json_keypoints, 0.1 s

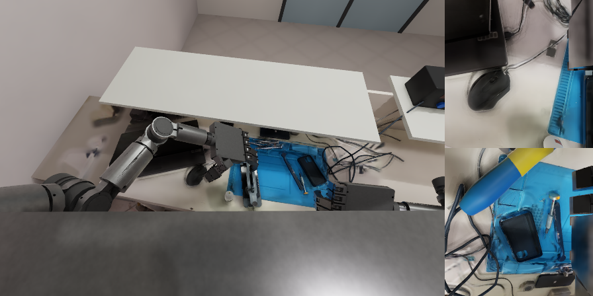R 170 -425 97, 40 -19 -90, -73 -65 -19, 75, tips -106 -36 153, -145 -113 150, -123 -135 151, -51 -80 43, -35 -101 42. L 306 11 143, -6 50 -87, 72 -58 -39, 163, tips -105 7 160, -199 181 114, -177 205 114, -47 84 40, -29 104 40. Base. Camera 37 0 799, 47 0 -88, 0 -100 -1
{"right": {"points": [121.0, -402.7, 204.4, 204.3, -394.2, 106.2, 134.8, -456.1, 87.7], "thumb": [-105.8, -35.6, 152.7], "index": [-144.9, -113.2, 150.4], "middle": [-123.5, -134.5, 151.5], "ring": [-51.1, -79.9, 42.7], "little": [-34.7, -101.2, 41.6]}, "left": {"points": [313.0, -49.1, 247.2, 371.2, -42.8, 108.0, 239.8, 63.9, 178.7], "thumb": [-105.3, 6.9, 160.1], "index": [-198.8, 181.0, 113.5], "middle": [-176.6, 205.4, 113.9], "ring": [-47.0, 83.8, 39.8], "little": [-28.8, 103.6, 39.5]}, "base": [0.0, 0.0, 0.000]}

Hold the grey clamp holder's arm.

{"right": {"points": [119.8, -402.4, 204.6, 202.5, -394.4, 106.3, 134.3, -455.1, 88.1], "ring": [-51.2, -80.0, 42.6], "little": [-34.7, -101.3, 41.5]}, "left": {"points": [313.0, -49.0, 247.3, 370.7, -42.3, 108.4, 240.4, 63.5, 178.4], "thumb": [-105.0, 6.5, 160.1], "index": [-198.3, 180.4, 113.0], "middle": [-176.4, 205.2, 113.5], "ring": [-47.2, 84.0, 39.1], "little": [-29.0, 103.7, 38.8]}}
